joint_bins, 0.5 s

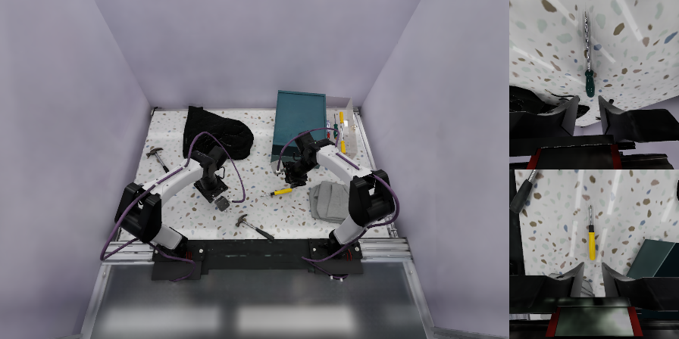R joints 21 94 66 -56 -32 -78, 259 -139 88, -10 53 -84, 98 19 0, 37. L joints -31 86 59 -62 -1 108, 244 201 81, 1 0 -100, -66 75 -1, 39. Camera -173 12 964, 49 0 -87, -1 -100 0

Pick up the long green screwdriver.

128 129 130 126 128 127 113 128 128 128 128 128 128 115
